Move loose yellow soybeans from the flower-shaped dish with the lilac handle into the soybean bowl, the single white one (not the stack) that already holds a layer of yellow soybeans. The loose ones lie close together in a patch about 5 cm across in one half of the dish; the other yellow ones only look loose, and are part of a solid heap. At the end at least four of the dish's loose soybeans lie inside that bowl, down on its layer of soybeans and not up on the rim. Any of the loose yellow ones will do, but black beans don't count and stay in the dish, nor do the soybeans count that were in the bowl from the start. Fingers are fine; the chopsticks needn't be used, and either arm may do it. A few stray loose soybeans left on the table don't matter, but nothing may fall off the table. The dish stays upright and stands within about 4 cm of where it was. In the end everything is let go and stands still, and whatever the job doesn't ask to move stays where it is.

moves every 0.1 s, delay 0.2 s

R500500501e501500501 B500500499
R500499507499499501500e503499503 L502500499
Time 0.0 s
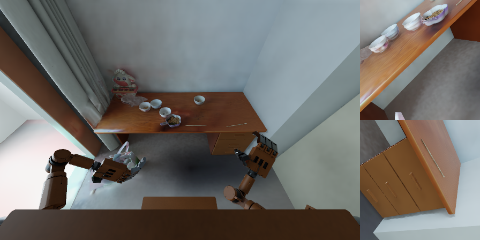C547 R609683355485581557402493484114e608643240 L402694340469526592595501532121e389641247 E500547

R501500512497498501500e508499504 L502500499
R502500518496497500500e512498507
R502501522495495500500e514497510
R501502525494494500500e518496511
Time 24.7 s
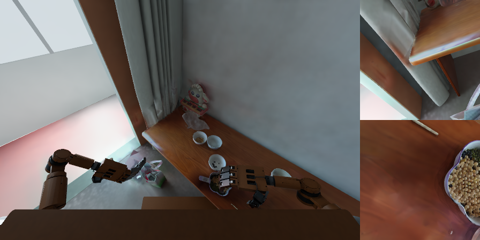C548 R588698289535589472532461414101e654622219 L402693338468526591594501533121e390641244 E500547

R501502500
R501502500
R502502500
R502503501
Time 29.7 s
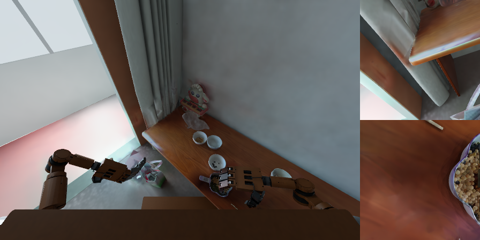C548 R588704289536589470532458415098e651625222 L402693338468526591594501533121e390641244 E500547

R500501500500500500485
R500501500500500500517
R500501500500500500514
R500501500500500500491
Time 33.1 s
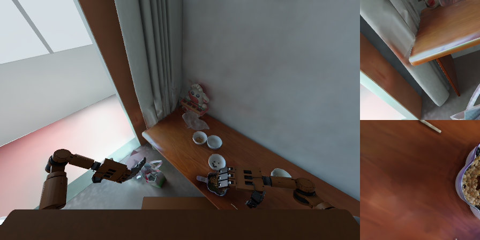C548 R588700289536589470533458415100e652624222 L402693338468526591594501533121e390641244 E500547

R492495501
R492496502500500498500
R493496502
R494496502501500498500
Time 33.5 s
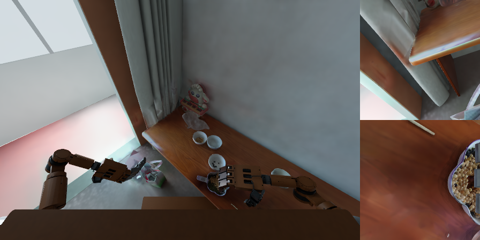C548 R585698289538588471531458415089e653623221 L402693338468526591594501533121e390641244 E500547

R494496501
R494497501
R496497500500500499500
R496497501
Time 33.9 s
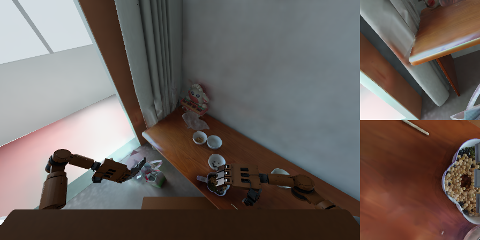C548 R582696290540587471530458414089e653624222 L402693338468526591594501533121e390641244 E500547

R496498501
R497499501500500500491
R497499501500500500491
R497499501
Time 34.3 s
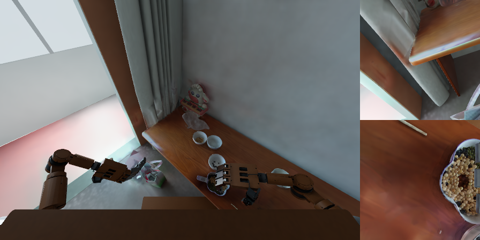C548 R581696290540587471530457415078e653624222 L402693338468526591594501533121e390641244 E500547

R497499501
R497499501
R497499501
R496499501
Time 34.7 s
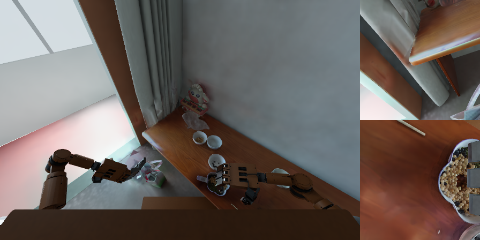C548 R580696290541587471530457414080e653624222 L402693338468526591594501533121e390641244 E500547

R496499501
R497499501
R497499500
R497499501
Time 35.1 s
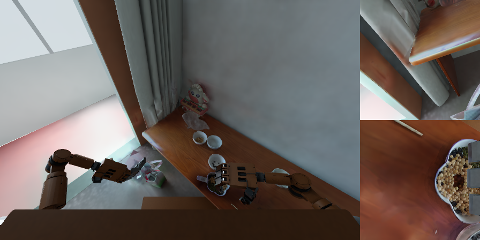C548 R579695291541587471530457414080e652624223 L402693338468526591594501533121e390641244 E500547

R497499501
R497499501
hold
hold
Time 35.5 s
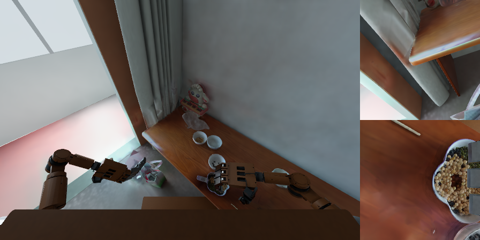C548 R578695291541587471530457414080e652625223 L402693338468526591594501533121e390641244 E500547

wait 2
R502498498495500502500
R505497496490500504500
R505497498491501504500
R504497498492501504500
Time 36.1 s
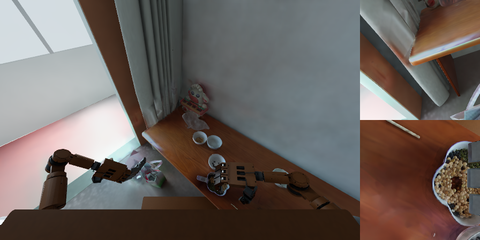C548 R579695290539585465531452418080e652625225 L402693338468526591594501533121e390641244 E500547

R504498497492500504500
R504498498492500504500
R502498499495501503500
R502498498494501503500
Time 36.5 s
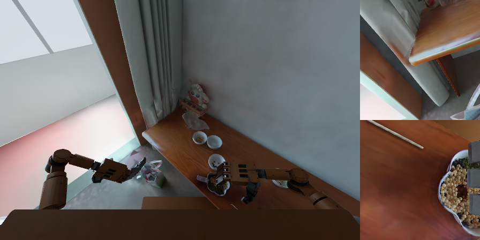C548 R581694289533582454533444424080e651626229 L402693338468526591594501533121e390641244 E500547

R503499497492501504500
R503500499493501504500
R502500499494500503500
R501501499497500502500
